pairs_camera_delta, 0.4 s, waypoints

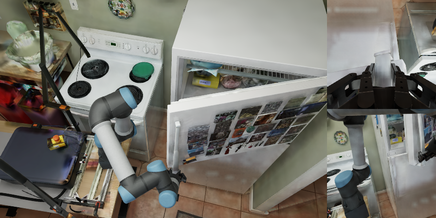R 63 338 1255, 16 -15 98, -97 -19 13, 29. Camera 1481, 0 -58 -81

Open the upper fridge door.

position x=+10 y=+29 z=-21 rotation rx=-0.1 ry=-1.8 rz=-2.3 grip=-10
